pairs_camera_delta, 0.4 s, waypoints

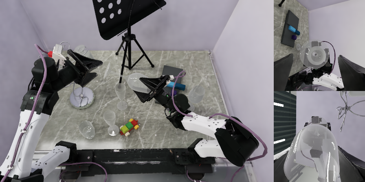R 11 -33 760, -72 -69 1, -40 42 81, 76. L -163 -89 700, 59 -55 59, 41 -43 -81, 89. Camera 966, 2 -52 -85

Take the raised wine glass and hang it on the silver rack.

R: position x=+0 y=+0 z=+0 grip=-20 | L: position x=+39 y=-1 z=+21 rotation rx=-0.4 ry=+0.6 rz=-1.3 grip=+1
